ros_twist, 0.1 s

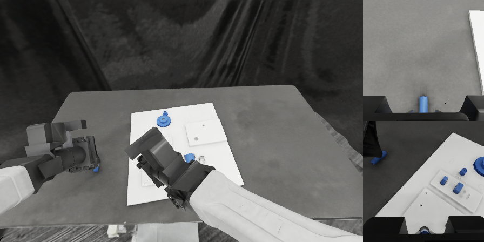R 335 65 57, 52 49 -70, 68 -73 0, 13. L 387 294 37, 60 6 -80, 11 -99 1, 35. Camera 157 -11 544, 61 -2 -79, -6 -100 -2

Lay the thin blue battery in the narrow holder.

right_twist: {linear: {x: 0.001, y: -0.004, z: -0.014}, angular: {x: 0.00, y: 0.00, z: 0.00}}
right_gripper: {position: 0.000}
left_twist: {linear: {x: 0.001, y: 0.002, z: -0.014}, angular: {x: -0.06, y: 0.06, z: 0.00}}
left_gripper: {position: 0.036}
